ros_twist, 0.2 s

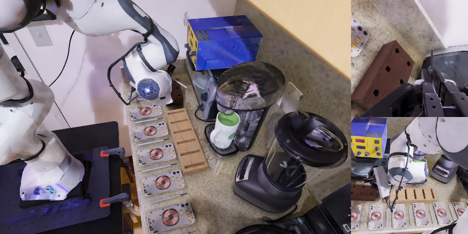R 470 307 154, 32 80 -51, 59 24 77, 8. Camera 324 -455 749, 15 65 -75, 97 -23 0

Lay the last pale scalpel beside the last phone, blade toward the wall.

twist: {linear: {x: -0.065, y: -0.080, z: -0.037}, angular: {x: -1.02, y: -0.96, z: 1.09}}
gripper: {position: 0.000}
